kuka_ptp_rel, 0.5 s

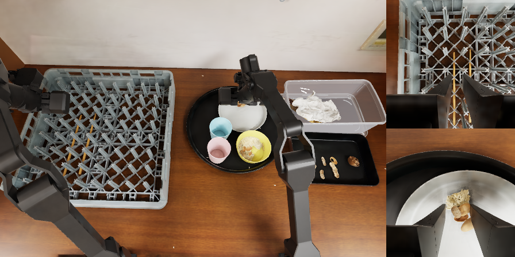R joints 10 144 128 -53 -2 10, 559 -136 27, 34 10 -94, 3 -100 -9, 31. L joints 32 127 132 -76 12 33, 434 477 200, 38 0 -92, -3 -100 -1, 13. Camera 56 40 805, 44 0 -90, 0 -100 -1

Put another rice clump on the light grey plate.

R: PTP_REL {A1 0.14, A2 -1.54, A3 1.31, A4 -1.57, A5 0.23, A6 0.10}
R: GRIP(4.7)
L: GRIP(13.5)
